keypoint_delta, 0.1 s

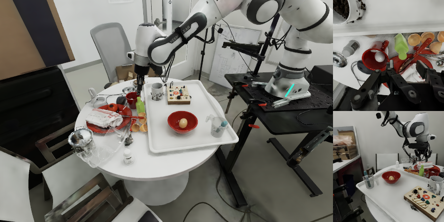R -154 471 760, -20 98 0, 10 2 -100, 48. Camera 636, 0 63 78, 100 0 0

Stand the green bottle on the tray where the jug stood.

R496528498495500502496499493
